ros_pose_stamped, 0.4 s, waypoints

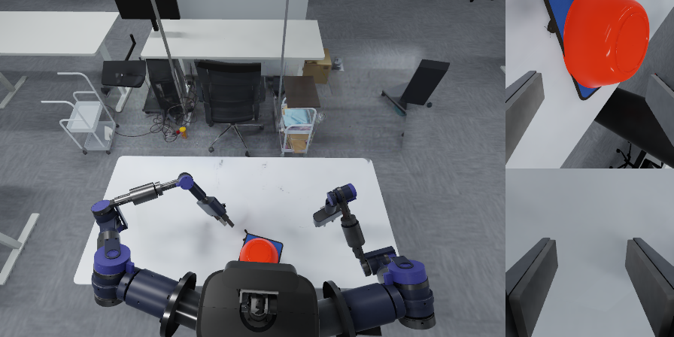R 424 -333 127, 10 -18 -98, 47 -86 20, 40. L 374 162 158, -37 -62 -69, -37 -59 72, 63. Camera -145 2 1397, 57 4 -82, 6 -100 -1
right_pose: {position: {x: 0.4245, y: -0.3331, z: 0.1272}, orientation: {x: 0.964, y: 0.248, z: 0.027, w: 0.098}}
right_gripper: {position: 0.0402}
left_pose: {position: {x: 0.3743, y: 0.1617, z: 0.1580}, orientation: {x: 0.884, y: -0.252, z: -0.102, w: 0.379}}
left_gripper: {position: 0.0628}

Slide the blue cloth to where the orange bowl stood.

finished: true
